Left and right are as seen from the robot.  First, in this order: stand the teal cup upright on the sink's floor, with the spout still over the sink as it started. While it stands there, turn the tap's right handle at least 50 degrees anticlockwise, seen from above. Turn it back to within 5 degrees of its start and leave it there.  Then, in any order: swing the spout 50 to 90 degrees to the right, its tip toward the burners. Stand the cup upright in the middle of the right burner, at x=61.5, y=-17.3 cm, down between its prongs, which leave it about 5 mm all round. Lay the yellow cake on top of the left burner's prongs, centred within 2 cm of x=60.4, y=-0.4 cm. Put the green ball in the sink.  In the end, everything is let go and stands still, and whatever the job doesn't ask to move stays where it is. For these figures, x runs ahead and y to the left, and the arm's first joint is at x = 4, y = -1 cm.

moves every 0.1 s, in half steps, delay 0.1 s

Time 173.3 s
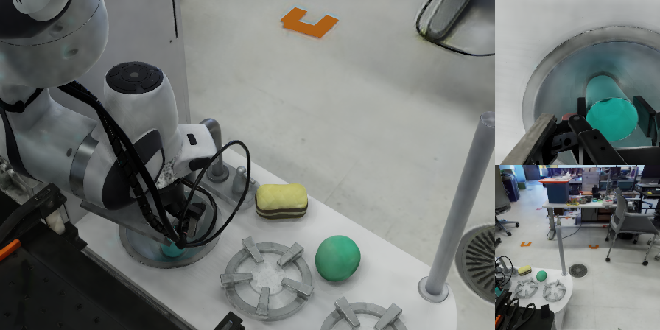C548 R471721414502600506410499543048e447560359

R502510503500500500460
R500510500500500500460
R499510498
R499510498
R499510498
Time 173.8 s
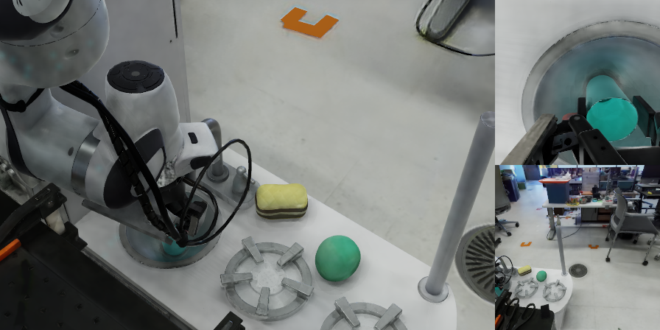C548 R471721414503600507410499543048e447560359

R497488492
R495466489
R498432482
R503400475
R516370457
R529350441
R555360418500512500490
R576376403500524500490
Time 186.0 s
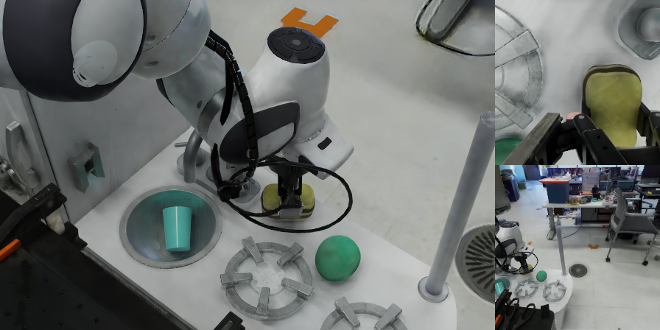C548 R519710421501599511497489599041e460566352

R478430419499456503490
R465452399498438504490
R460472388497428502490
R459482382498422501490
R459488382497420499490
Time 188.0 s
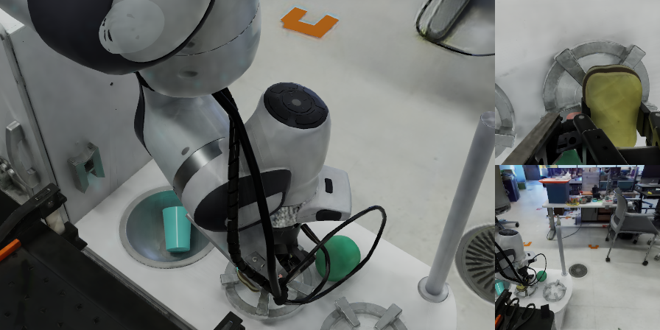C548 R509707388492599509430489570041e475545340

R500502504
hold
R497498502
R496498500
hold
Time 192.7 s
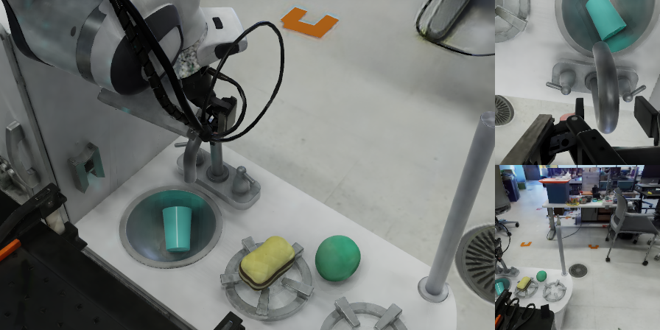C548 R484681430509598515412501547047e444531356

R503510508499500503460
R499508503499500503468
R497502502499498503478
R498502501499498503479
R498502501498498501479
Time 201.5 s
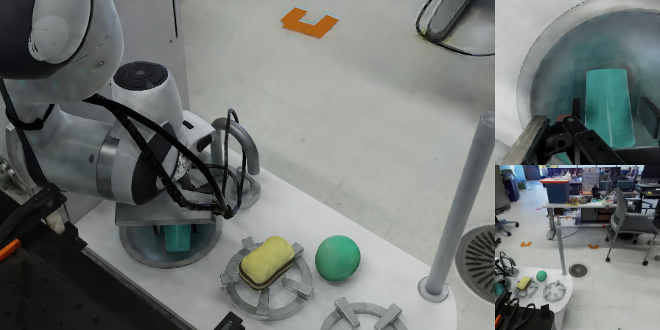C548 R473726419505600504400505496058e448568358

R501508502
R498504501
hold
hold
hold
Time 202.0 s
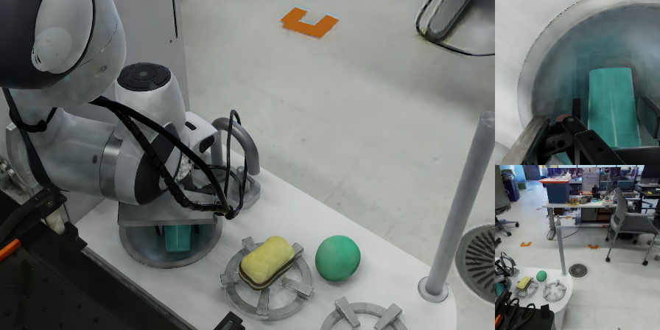C548 R474728419504600504400505496058e448570358

hold
hold
hold
R499498498501500502460
R499498498501500502460
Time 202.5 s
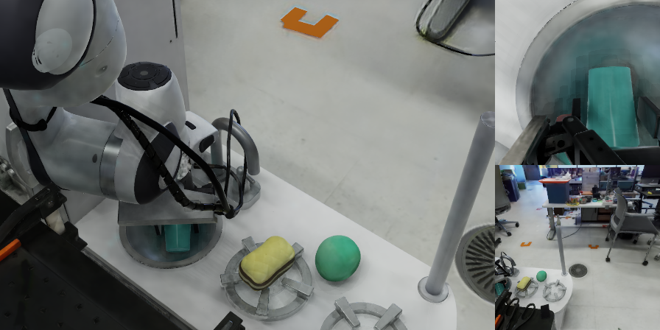C548 R473728419504600504400504496056e448570357

R499498498500500500460
R501498497500500500460
R501498497500500500460
R501498497500500500460
hold
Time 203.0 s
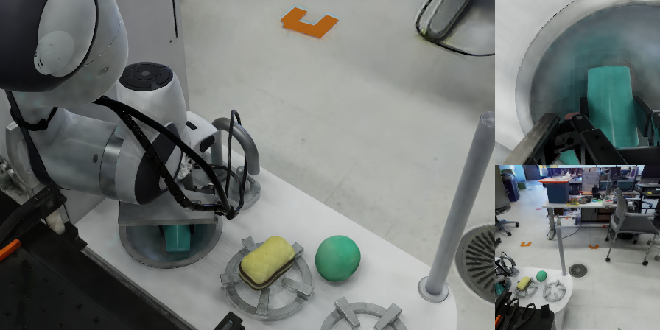C548 R473728419503600504400503496044e449569357

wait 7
R497482492
R495466489
R494446490
R494432494
R497414495
R497402492
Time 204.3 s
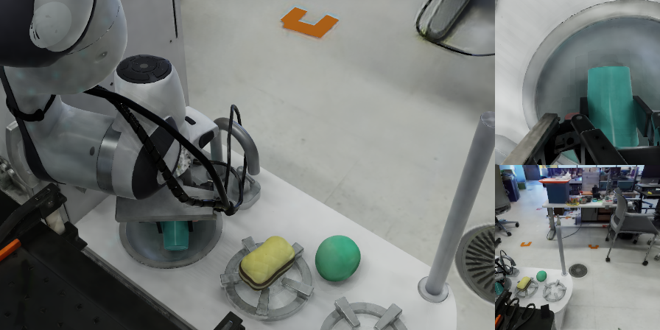C548 R473722418503600503400503496044e450563358

R498386489
R500376486
R504370481
R510366478
R517360471
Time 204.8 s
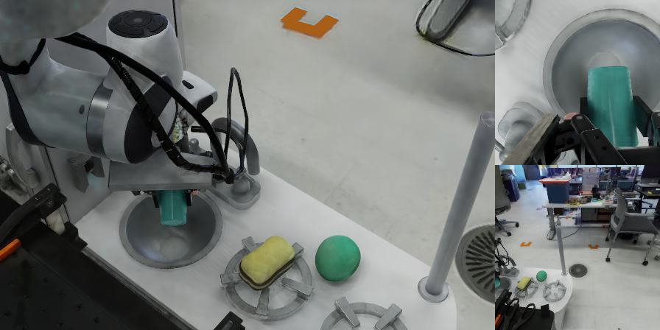C548 R474701417503600504400503496044e450542356

R523356465
R529352460
R531350459
R529364463
R523376469
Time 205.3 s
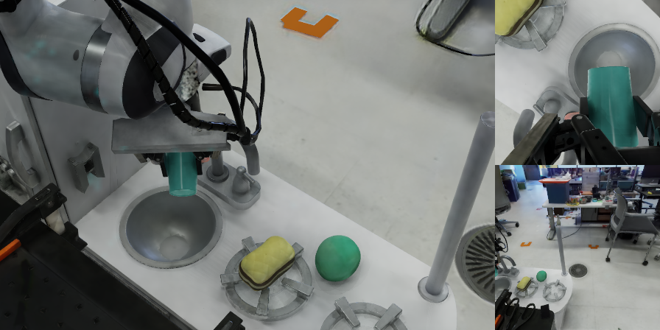C548 R480680412504600505400504496044e451523350

R516408480
R512434493
R504462500
R500482504
R500492507
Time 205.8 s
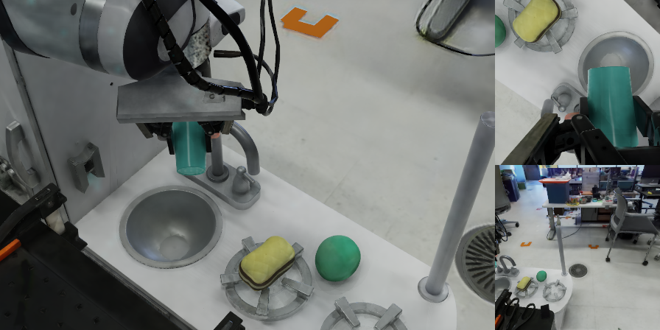C548 R483666409503600504400503496044e451511343

R500494507
R504494510
R505492511
R505492511
R506494510
R505496508
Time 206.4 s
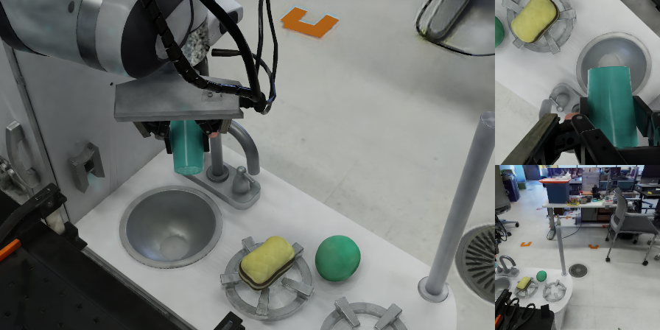C548 R483665409503600504400503496044e451511342

R506500506
R502502503
hold
hold
hold
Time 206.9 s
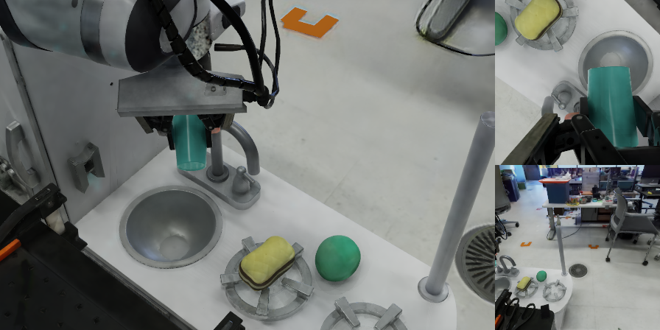C548 R483664409503600504400503495044e451510342

hold
hold
hold
hold
hold
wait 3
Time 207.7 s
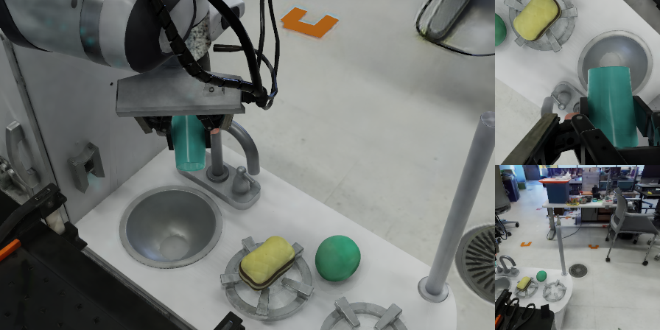C548 R483665409503600504400503496044e451511342

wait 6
R503500498e500500500
R509504492498500501490e503502501
R519510481495500503490e507506500
R530516469493500504490e514510500
R543524456491500508490e521516499
R551530447489500512490e528520499
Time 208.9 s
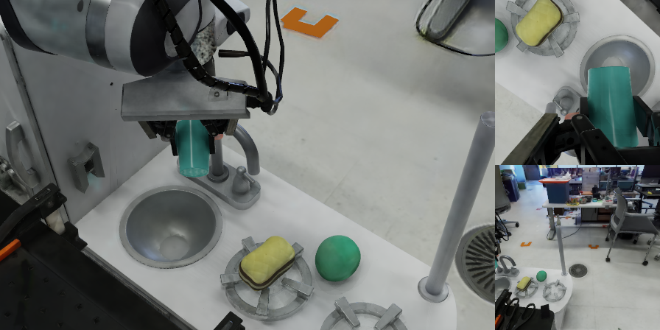C548 R485666407503600502400503497044e452512342

R556534439488500515490e534524498
R557538433488500519490e537528496
R556542427489498524490e542532495
R554544424491498527490e543536494
R550544422496498531490e547540492
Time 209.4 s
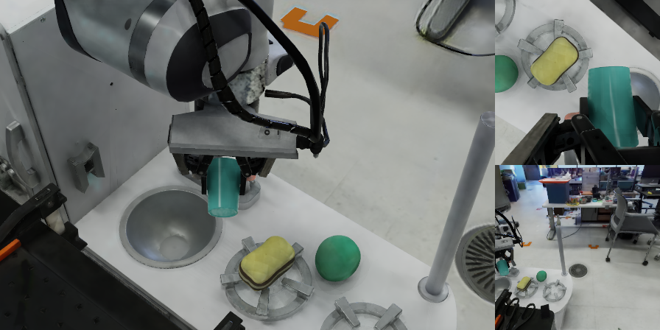C548 R495673394493599493400493498044e459516341

R544546423500498533490e550542490
R539544426506498536490e553544486
R534544429512498538490e553548483
R529542437518498540490e556550479
R527538445524498539490e556552477
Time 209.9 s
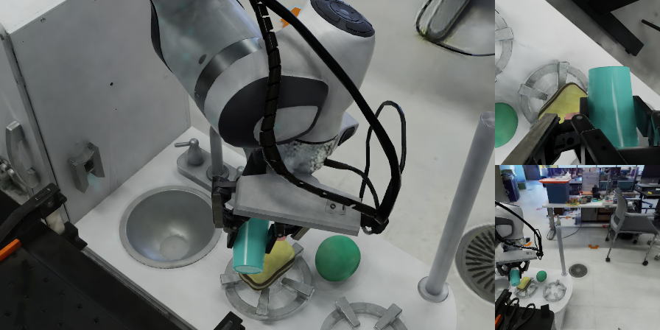C548 R503681378472596492404472499044e468523338

R526534458533498538490e557554474
R528530469541500536490e555556470
R529526479548500531490e554556466
R535522488554500525490e553558464
R540518496559502519490e551558461
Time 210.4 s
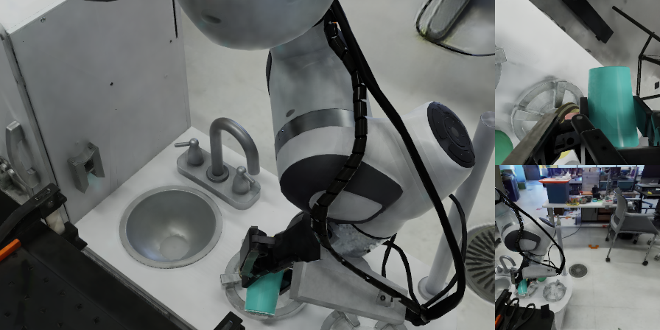C548 R507686368450586511413451491044e478532333

R547512504564504512490e548558460
R555508508567504505490e546558457
R563502510568506500490e543556456
R571498512568506493490e541556456
R578494512569508485490e536556456
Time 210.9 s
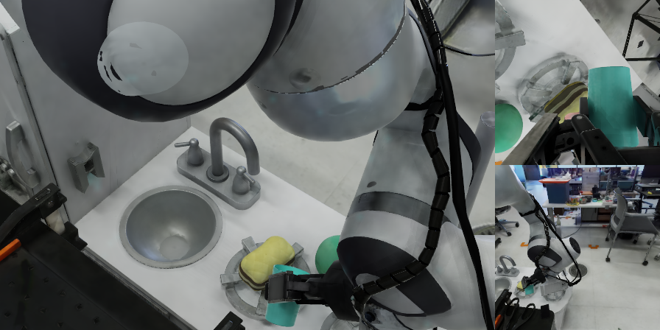C548 R515688367444572542417450475044e486541325

R582490510565510480490e533554455
R584488509563510477490e529550456
R583486505558510473490e526548458
R584484502555510470490e522546460
R581484497549512469490e518542465
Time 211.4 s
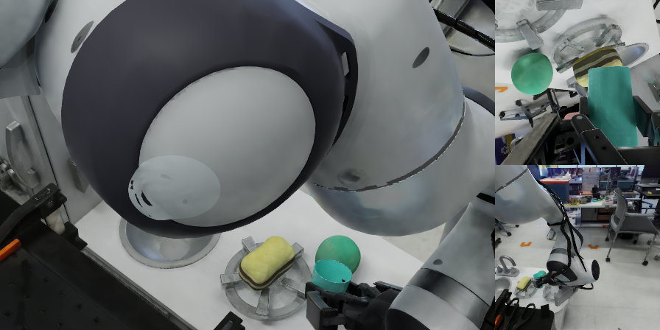C548 R528685367454555570411470465044e492548317

R575484495542512469490e516536469
R567486494536510470490e512532474
R556488495531508474490e510528478
R547490496526508477490e508524483
R536494497517506482490e504518488
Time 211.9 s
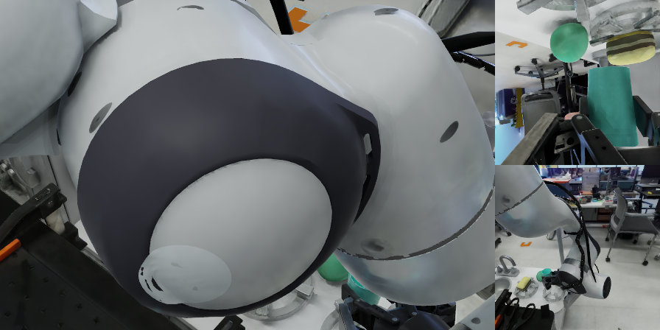C548 R539682366466543583406491466044e495553311

R525498498513504487490e503514493
R518498498508504490490
R516500499506504491490
R513500499505504492490
R513500499505504492490
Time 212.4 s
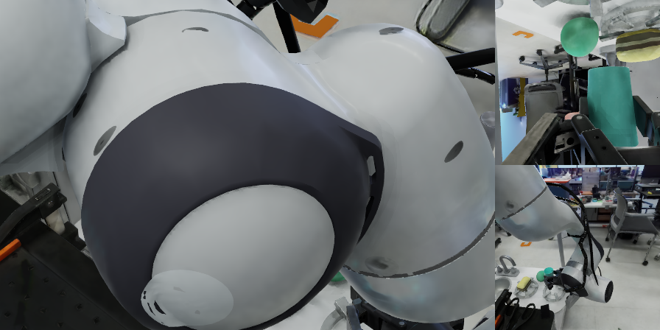C548 R541682366468541586406496467044e495555310

R510500496504502495490
R505502497
hold
hold
hold
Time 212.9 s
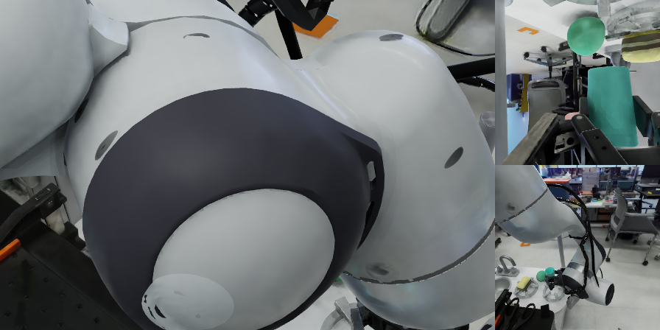C548 R543682366470540587405500468044e495556310

hold
hold
R502518503
R503538505
R503558505
R503574505
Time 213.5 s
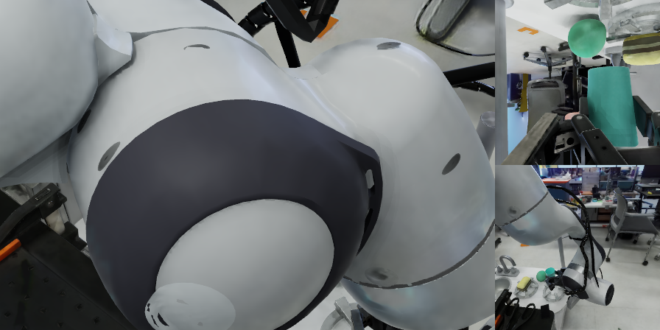C548 R543684366470540587405500467044e495558310

R505580504
R509580504
R513568501
R514556500
R516540499
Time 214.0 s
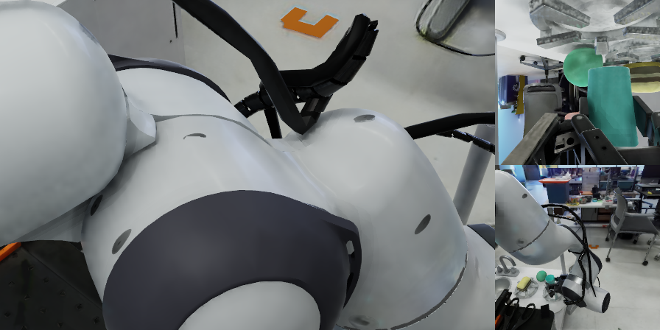C548 R541697367469540586406500466044e494571309

R516530499
R516518499
R515510502498506501490e503508482
R515504502498506501490
R514502500497506502490
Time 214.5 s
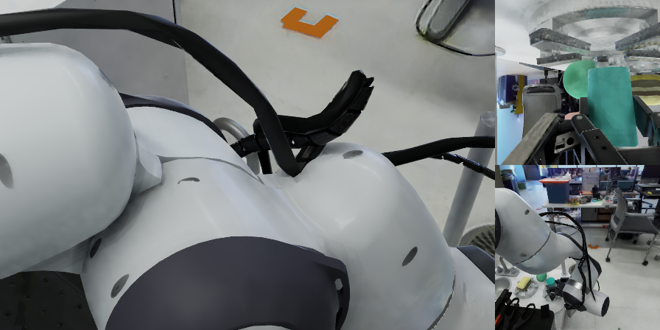C548 R541701367469539587406501466044e494576308

R511504495
R508506495
R507502496
R503500498
hold
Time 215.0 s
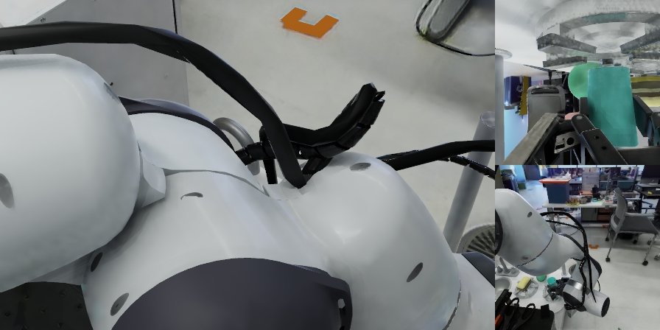C548 R543701366471540587405500468044e494576306

hold
hold
hold
hold
hold
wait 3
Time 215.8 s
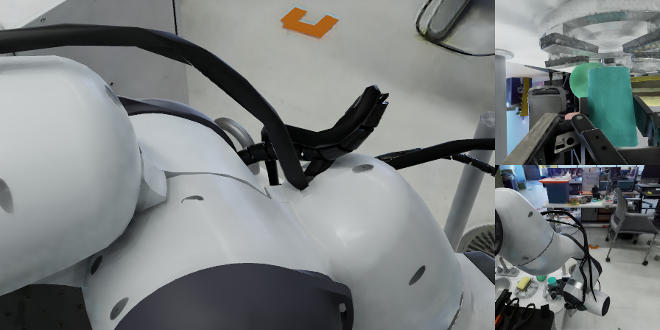C548 R543701366471540587405500468044e494576306

hold
R500504500
R504508500
R506512501
R506516501
R506518501
R504522502
R504526502
R504530502
R503530501e493542478
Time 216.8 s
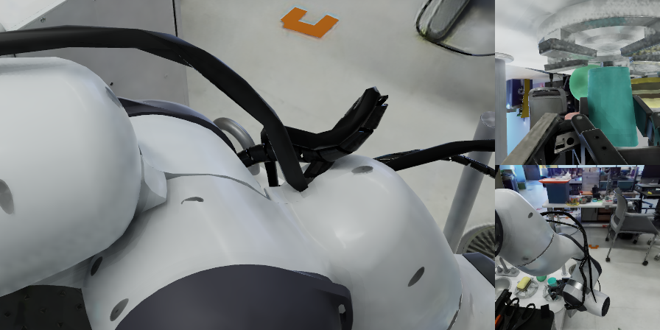C548 R543702366471541587405499468044e494576306

R500530500e495540477
R504524500
R508518497
R506516499
R506516501
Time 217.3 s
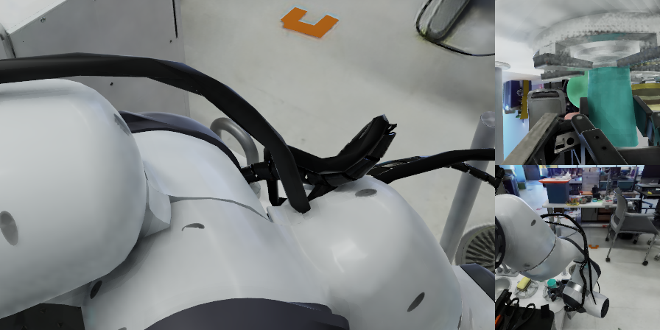C548 R542704366470541586405499468044e494578304

R507516503
R507516503
R507514503
R506508501
R506502501
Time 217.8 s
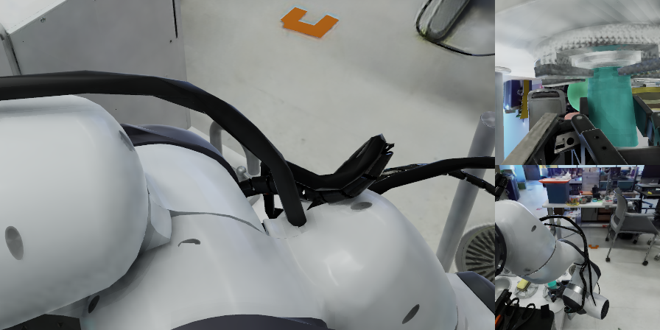C548 R542706366471541587405499468044e494580303

hold
hold
hold
hold
hold
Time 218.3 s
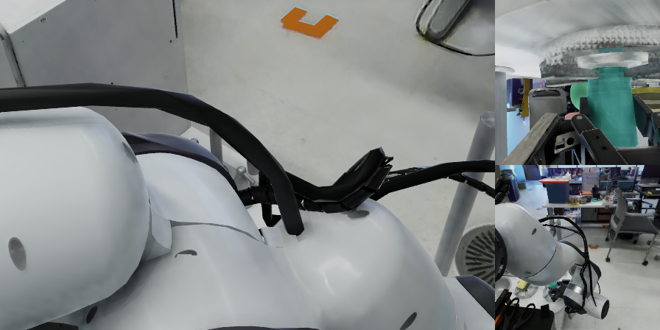C548 R543706366471540587405500468044e493582303

hold
R496500498500498500540
R496500498500498500540
R496500498500498500540
R498498501500498500535
R502492503502500499525
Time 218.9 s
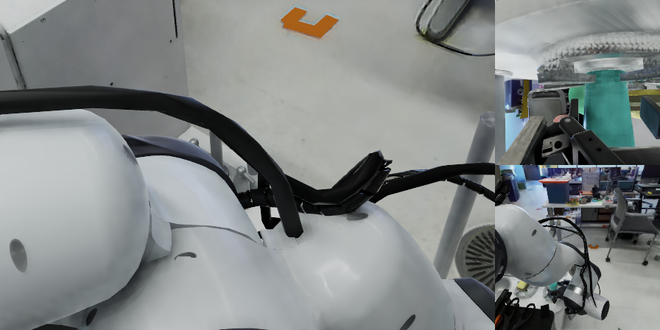C548 R543707366471541586405499468066e493582303

R502490503502500499516
R499474503502500499507
R496458500
R494436499e522420501
R492418498e524396501
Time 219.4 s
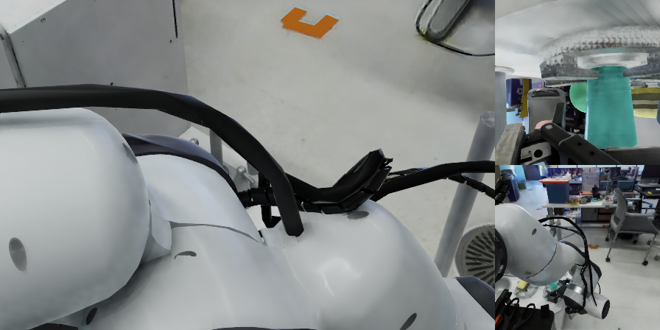C548 R543706366470540587405500468087e494580303

R489392497
R486372497
R482356497
R476344496
R472352496
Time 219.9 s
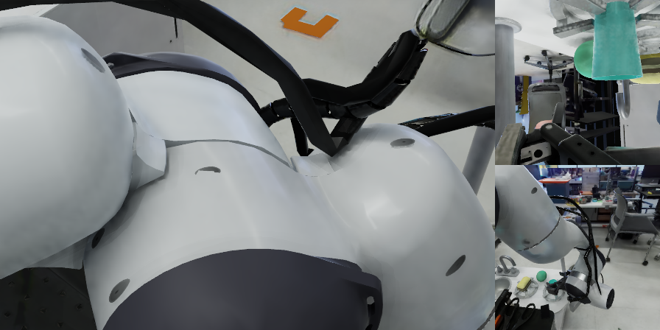C548 R546689366470540587405500468087e497564303

R467366497
R467398500
R468426501
R468456501
R469474500e495458492
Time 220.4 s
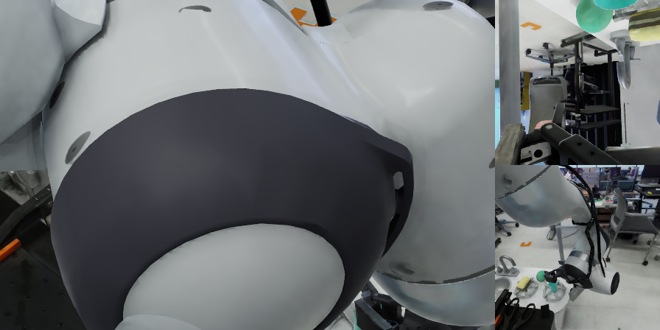C548 R546670366471540587405500468087e497546304

R473484498e497468492
R478488499
R485488498
R487486499
R491488496
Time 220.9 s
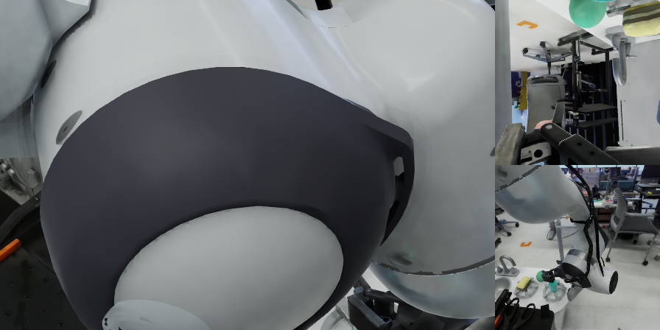C548 R544669367470540587406499467087e496544304

R491492496
R493496497
R494502499
R497504499
R500506500
